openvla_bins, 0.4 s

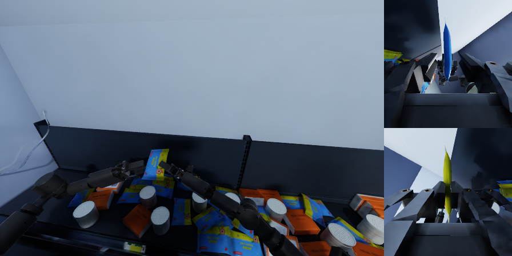R -114 155 535, -84 -34 42, 15 59 79, 8. L -201 160 545, 96 -29 4, -15 -59 -80, 43. Base. Camera 653, 1 -90 -44

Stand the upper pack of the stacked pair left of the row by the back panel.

138 133 130 143 128 95 9 114 131 134 147 125 156 143 128 128 128
